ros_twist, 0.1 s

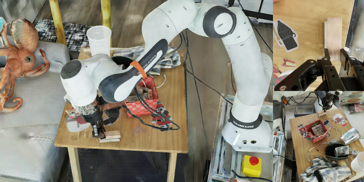R 510 323 47, -18 -12 -98, -36 93 -5, 24. Camera 173 1081 1066, 19 -69 -70, -96 -26 0

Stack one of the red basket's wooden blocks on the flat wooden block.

twist: {linear: {x: 0.000, y: 0.000, z: 0.000}, angular: {x: 0.00, y: 0.00, z: 0.00}}
gripper: {position: 0.000}
